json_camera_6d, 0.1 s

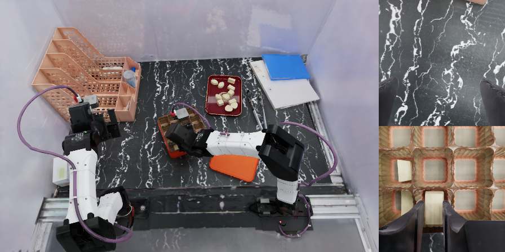R -23 62 991, -23 -22 95, 93 -33 15, 20. L -322 23 899, -15 -23 96, 97 -23 10, 92. Camera 954, -3 -51 -86
{"right": {"position": [-0.023, 0.062, 0.991], "rotation": [-0.280, -0.918, -0.280, 0.931, -0.331, 0.153], "gripper": 0.020}, "left": {"position": [-0.322, 0.023, 0.899], "rotation": [-0.201, -0.946, -0.254, 0.967, -0.232, 0.101], "gripper": 0.092}}

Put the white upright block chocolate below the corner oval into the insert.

{"right": {"position": [-0.023, 0.062, 0.991], "rotation": [-0.279, -0.919, -0.280, 0.931, -0.330, 0.154], "gripper": 0.015}, "left": {"position": [-0.322, 0.023, 0.899], "rotation": [-0.198, -0.947, -0.254, 0.968, -0.230, 0.101], "gripper": 0.092}}
